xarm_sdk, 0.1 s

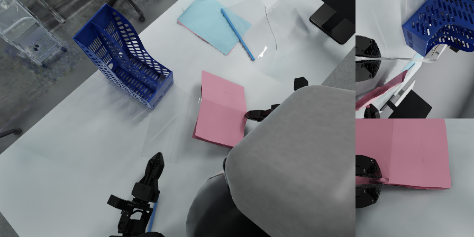R 211 -231 61, 37 47 -80, -47 -64 -60, 10. L 213 163 103, 73 -67 -14, -49 -65 58, 1. Camera 158 112 860, 20 -9 -98, -41 -91 0
right.set_servo_cartesian([210.7, -231.5, 61.4, -143.2, -1.0, -37.1])
right.set_gripper_position(95)
left.set_servo_cartesian([213.1, 163.0, 103.4, 103.7, -53.5, 36.1])
left.set_gripper_position(10)

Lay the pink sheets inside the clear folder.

right.set_servo_cartesian([183.6, -215.0, 60.6, -142.9, -0.4, -37.2])
right.set_gripper_position(0)
left.set_servo_cartesian([212.9, 162.9, 103.2, 103.7, -53.5, 36.0])
left.set_gripper_position(3)
